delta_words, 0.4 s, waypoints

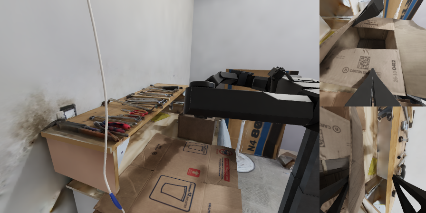R 227 271 1034, -76 64 11, -60 -76 25, 99. L 267 354 888, 23 58 78, 96 1 -29, 0. Camera 529, 0 32 95, 100 0 0

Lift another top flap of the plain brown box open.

R left 54 up 38 away 30 tipaway 4 cw 1 tipleft 10 L right 2 down 24 near 12 tipnear 2 cw 1
